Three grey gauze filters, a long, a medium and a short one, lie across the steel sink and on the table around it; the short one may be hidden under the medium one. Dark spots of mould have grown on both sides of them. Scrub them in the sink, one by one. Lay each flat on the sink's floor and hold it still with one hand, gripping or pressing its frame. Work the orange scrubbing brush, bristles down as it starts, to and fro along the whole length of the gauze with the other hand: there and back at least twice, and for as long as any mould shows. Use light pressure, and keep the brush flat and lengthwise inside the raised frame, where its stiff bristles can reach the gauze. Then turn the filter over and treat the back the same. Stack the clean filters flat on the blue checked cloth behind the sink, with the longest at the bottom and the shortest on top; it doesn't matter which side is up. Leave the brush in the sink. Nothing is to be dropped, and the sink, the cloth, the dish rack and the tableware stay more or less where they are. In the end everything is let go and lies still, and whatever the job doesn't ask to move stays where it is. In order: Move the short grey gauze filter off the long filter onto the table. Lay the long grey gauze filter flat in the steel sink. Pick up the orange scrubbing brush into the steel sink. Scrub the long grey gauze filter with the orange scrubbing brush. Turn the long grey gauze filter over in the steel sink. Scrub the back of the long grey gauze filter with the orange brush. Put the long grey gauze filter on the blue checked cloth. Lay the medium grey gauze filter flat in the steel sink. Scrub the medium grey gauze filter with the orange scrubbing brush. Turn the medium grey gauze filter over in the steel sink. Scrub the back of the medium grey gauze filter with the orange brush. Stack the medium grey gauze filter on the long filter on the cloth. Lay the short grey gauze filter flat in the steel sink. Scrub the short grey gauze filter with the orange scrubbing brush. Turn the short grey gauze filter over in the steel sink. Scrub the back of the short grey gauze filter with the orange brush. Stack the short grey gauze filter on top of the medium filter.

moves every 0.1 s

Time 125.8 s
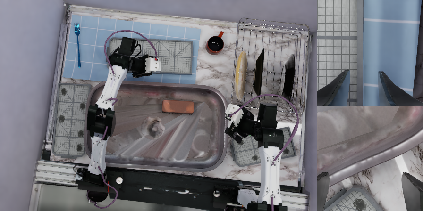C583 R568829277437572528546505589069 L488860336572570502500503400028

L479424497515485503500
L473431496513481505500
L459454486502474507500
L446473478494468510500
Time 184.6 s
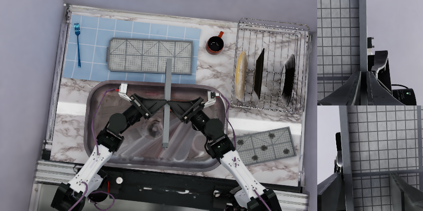C583 R509804295433505574502600494046 L504800295572502569501400502007

R496485499505499503500 L501500498
R497486499504499503500 L502500497
R498487498504499502500 L503501496
R498489498503499502500 L503502496
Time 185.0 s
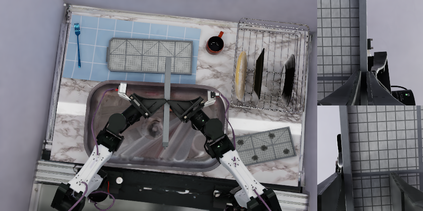C583 R509803295434504575501600496046 L504799295572501570501400500007

R498490498503499502500 L503504496
R498491498503499502500 L503505496498502501493
R498492498502499502500 L503505496498502501493
R498493497502498502500 L503505496498502501493
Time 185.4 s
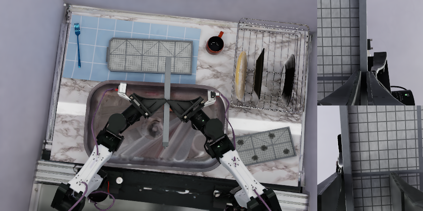C583 R509802295434503575501600497046 L504798295572500570500400500007

R498493497 L503506496498502501493
R498493497 L503506496498502501493
R498494497 L503506496498502501493
R498494497 L503507496498503501493
R498494497502498501460 L503507496497503501493
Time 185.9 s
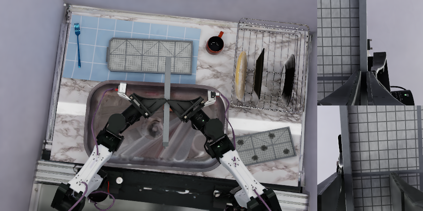C583 R509802296434502575500600497040 L504798295572499570500400499007

R498494497501498501460 L503507495497503501493
R498496497501498501466 L503508495497502501493
R497508496497498499493 L503506495498503501493
R497509496497498499493 L503506495498503501493
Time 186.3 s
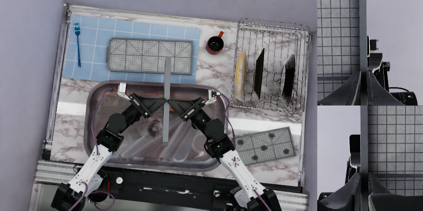C583 R509798296434498575499600501007 L503798296571500570500400500007

R498509496497498499493 L503506495499503501493
R498508496497498499493 L503506495499503502493
R498509496497498499493 L503506495499503502493
R498509496497498499493 L503506495499503502517
R497508496497498499493 L503506495499503502517
R498508496497498499493 L503506495499503502516
R497508496497498499493 L503507496498502502500
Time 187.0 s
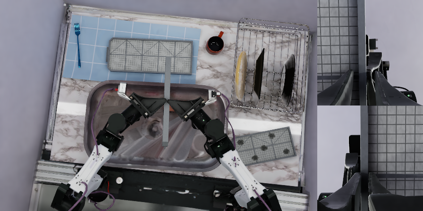C583 R509798296434498576499600501007 L504798295572500570500400500022

R497508496497498499493 L503507496498502502500
R498508496497498499493 L503507496498502502500
R498508496497498499493 L503507496498502502500
R498508496497498499493 L489506497
R498507496497498499493 L474506498
R496509491502493494493 L452509498497503506500
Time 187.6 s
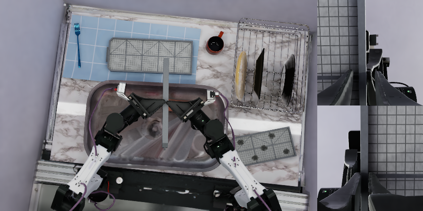C583 R507798294431498572498600501007 L501798294575501567501400501022

R499510490506490488493 L434512499497503509500
R504512490513488481493 L428519497494504519500
R507514490519486476493 L435526490492509528500
R508514489523484472493 L449530483489513534494
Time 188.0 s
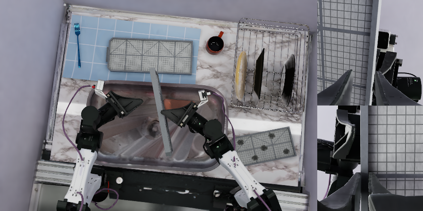C583 R503801286418501557509599512007 L480800294575516564517402505022

R509511489526483471493 L455531479488515537494
R509511488527482470493 L457541477485515539492
R508515487527481470493 L455549475482514541500
R509520486526481469493 L453550472482513541494
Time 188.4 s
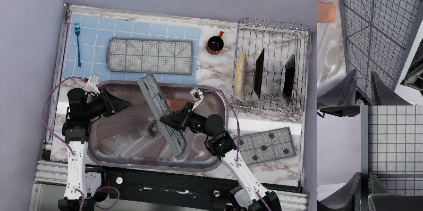C583 R501799279407507536523588542007 L469805292574546550549413508014

R509525486526481468493 L450547469483513542500
R508532486525481468493 L447545469484512544495
R506539485524481467493 L444542470485512546500
R503548482523481466493 L441540471485512547500
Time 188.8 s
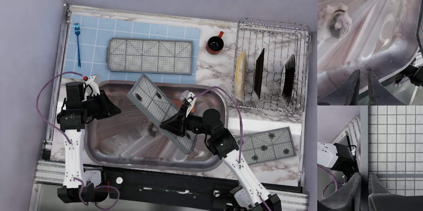C583 R500800273404520519528566570007 L459814286558574534577436507009

R502553479522480465493 L439538471485512547500
R501558477523480465493 L437535472485511547500
R502561478524480465493 L438533472486512547500
R501570478526481465493 L442527475487511544491
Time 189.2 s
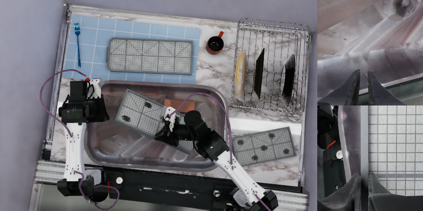C583 R494811261408540501519541589007 L447823280530594519595469501006

R500575479527482465493 L444522479488510541491
R501580483526484467493 L455515484491506531500
R504584487525486468493 L465511488493502522500
R511589495519492473493 L473507489494500515500
